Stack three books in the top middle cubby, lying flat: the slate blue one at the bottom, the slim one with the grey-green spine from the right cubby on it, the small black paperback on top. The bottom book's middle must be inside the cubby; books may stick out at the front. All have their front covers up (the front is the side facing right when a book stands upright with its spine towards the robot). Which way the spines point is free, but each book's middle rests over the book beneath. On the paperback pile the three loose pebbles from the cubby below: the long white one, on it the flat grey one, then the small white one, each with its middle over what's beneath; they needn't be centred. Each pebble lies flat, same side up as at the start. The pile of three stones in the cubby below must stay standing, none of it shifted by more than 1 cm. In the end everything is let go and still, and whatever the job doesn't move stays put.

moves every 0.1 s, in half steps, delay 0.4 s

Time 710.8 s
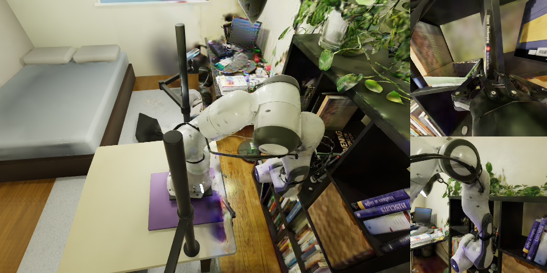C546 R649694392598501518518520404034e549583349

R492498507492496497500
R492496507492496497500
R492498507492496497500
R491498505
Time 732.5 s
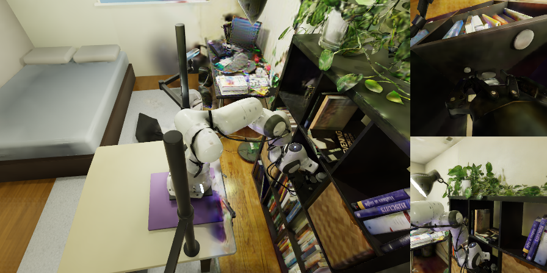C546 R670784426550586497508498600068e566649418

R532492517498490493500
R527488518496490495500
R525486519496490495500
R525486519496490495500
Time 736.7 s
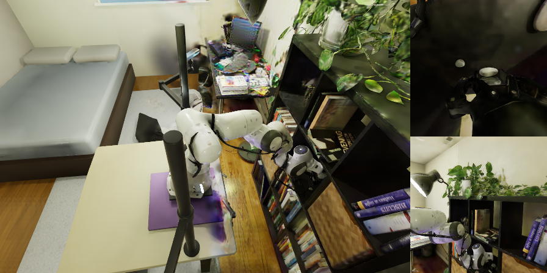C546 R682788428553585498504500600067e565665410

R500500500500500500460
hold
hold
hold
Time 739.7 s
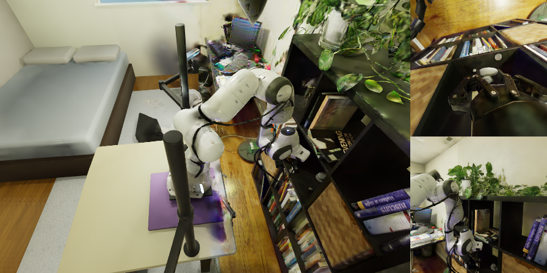C546 R639754425540592499507498600053e560605420

R405360483502478514490
R401344482502476514490
R417372484503480510490
R425362480501478506490
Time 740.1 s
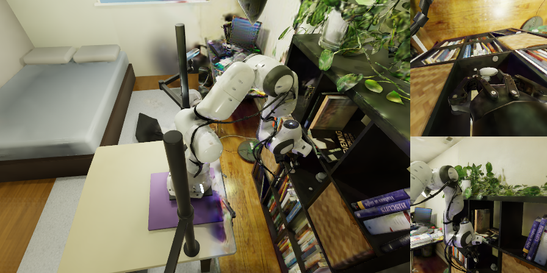C546 R632739422534594502503497600053e555588411

R429360478499476504490
R446350479497476500490
R460338477498476496490
R487338480499478489490
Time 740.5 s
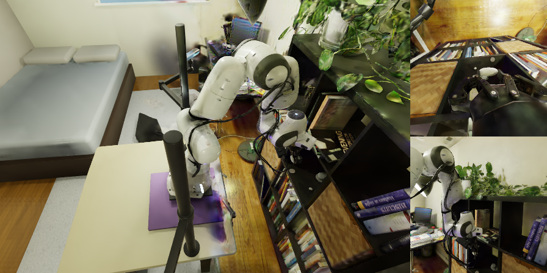C546 R625720419529596505496496600053e543572399

R505346486500480487490
R534370498502482481490
R560390508504484478490
R574428519504486478490
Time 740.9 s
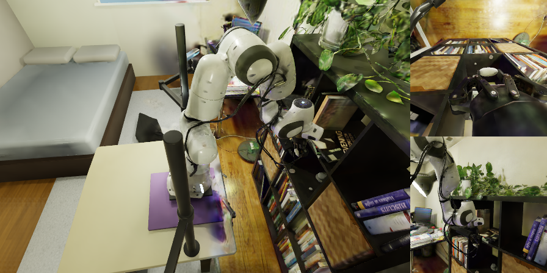C546 R624703416528596506488497599053e531562390

R580460524504488478490
R583484526504490478490
R560502523504492485490
R552528525503494490490
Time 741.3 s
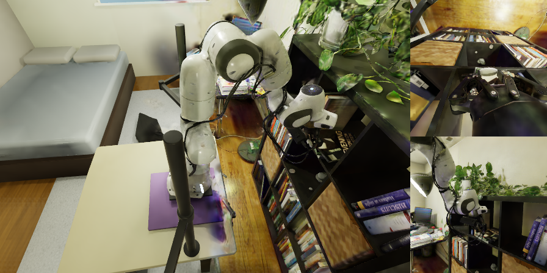C546 R633680413539592509481499598053e519556386

R542540524502496491490
R539542525500496493490
R535540524502496494490
R527532524502498494490
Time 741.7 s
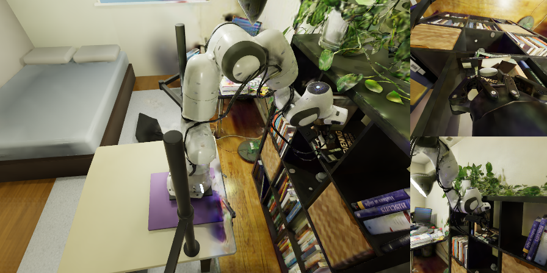C546 R645676414547588511478500598053e523558387

R523524523502498494490
R515518519
R508512519
R504510518
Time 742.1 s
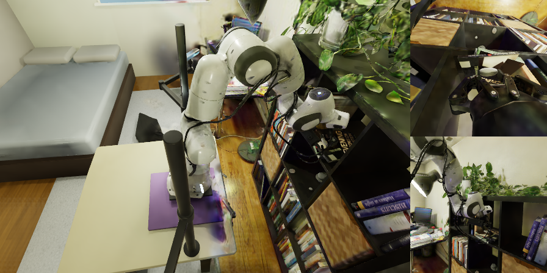C546 R651681415549586511478500598053e531561389

R502512517
R502514517
R499514517
R498510516
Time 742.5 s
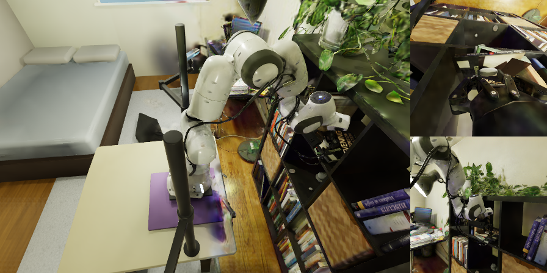C546 R655685416550586511478500598053e536564390

R496506515
R493502515
R493498515
R492498514
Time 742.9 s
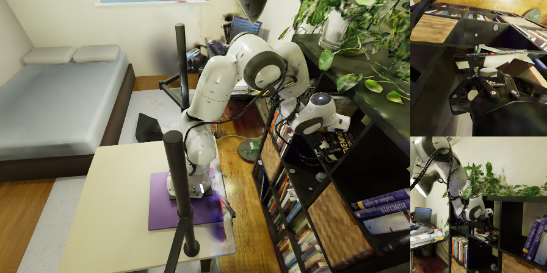C546 R656687416550586511478500598053e537565390

R492498514
R492500514
R489502511
R490502507
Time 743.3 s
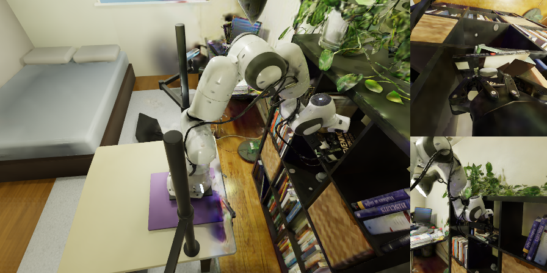C546 R656687416550586511478500598053e538566391

R492502501
R492500497
R495498496
R497496498
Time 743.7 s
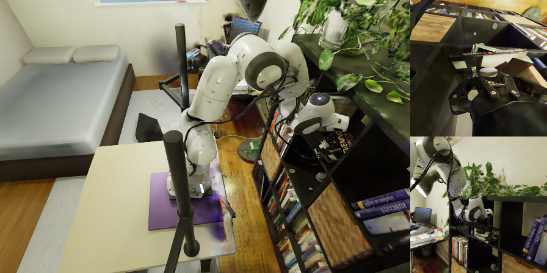C546 R656687418551585512478499598053e538566391

R498496499
R498496499
R498496499
R498496499
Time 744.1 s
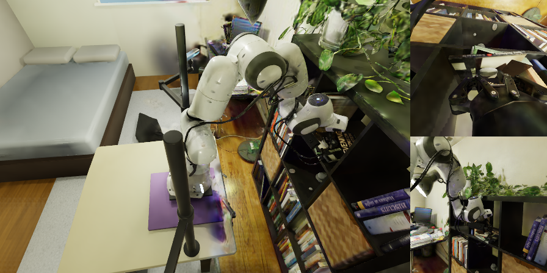C546 R655688418551585512478499597053e538566391

R498496499
R498496499
R498496499
R498496499
R498496499
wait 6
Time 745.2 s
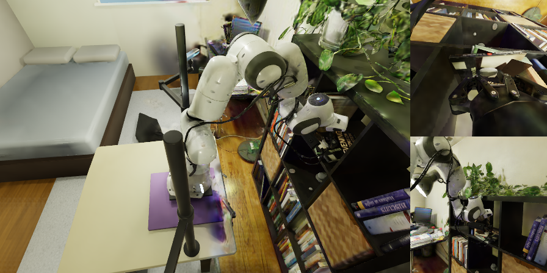C546 R656687418551585512478500597053e538566391

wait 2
R499502504
R500506507
R500508507
R500510507
R500508507
R500508507
R502506507
R502506507
R502504507
R504504505
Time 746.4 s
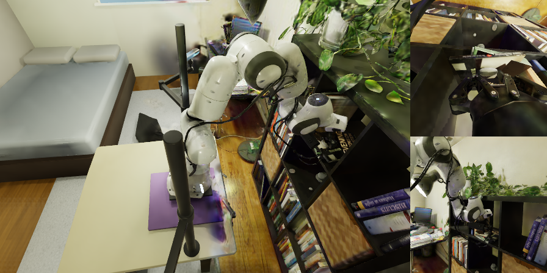C546 R655688418551585512477499597053e538566391

R503504502
R506504499
R505504496
R505504496
R506504499
R504506501
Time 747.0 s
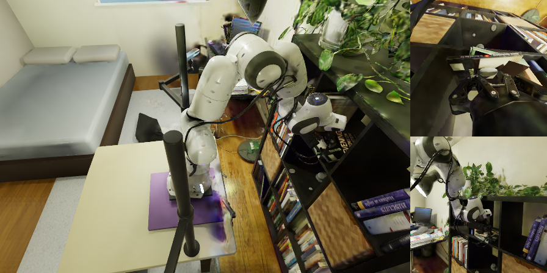C546 R654688419551585513477499597053e538566391

R505504504
R505502504
R505502504
R506502502
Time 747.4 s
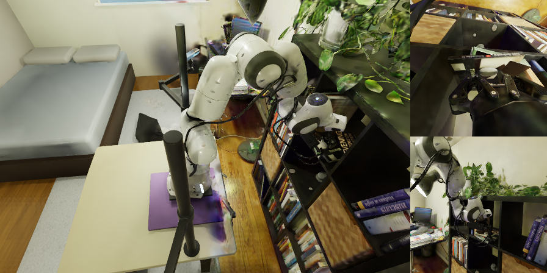C546 R655688419551585512477500597053e538566392

R506502502
R504502501
hold
hold
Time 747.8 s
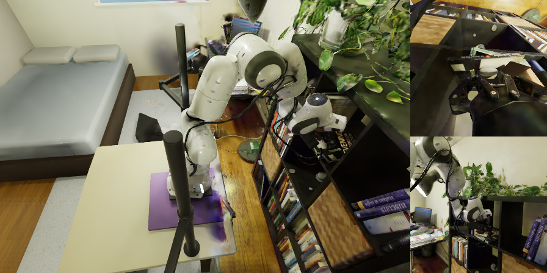C546 R655688419551585512477500597053e538566392

hold
hold
hold
R500502500498500499520
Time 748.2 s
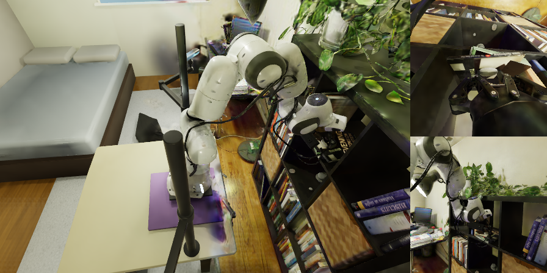C546 R655688419551585512478499597053e538566392

R500502500498500499520
R500502500500500500520
R498500499500500500513
R501496498
R501492498
